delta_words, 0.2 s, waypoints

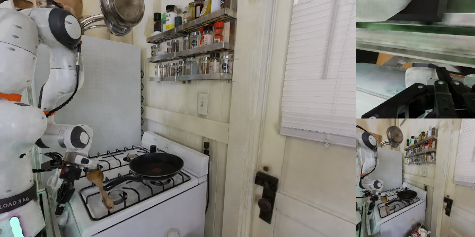R -437 476 591, -2 81 -59, -72 40 57, 0. Camera 464, 1 17 98, 100 -3 0

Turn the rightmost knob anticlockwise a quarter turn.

R left 2 near 1 tipaway 0 close 1
